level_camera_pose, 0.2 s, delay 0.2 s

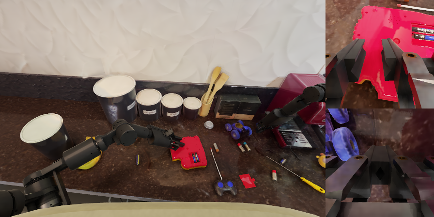R 522 658 535, -1 95 30, 100 0 5, 0. L 87 663 460, 73 64 24, 32 0 -95, 22. Base. Camera 710, 0 68 73, 100 0 0
R630665384499595530600500505000 L522666365573564524532500405022 B500500500

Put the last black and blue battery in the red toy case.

R631662381498595530600500506036 L521665365571566524531500405021
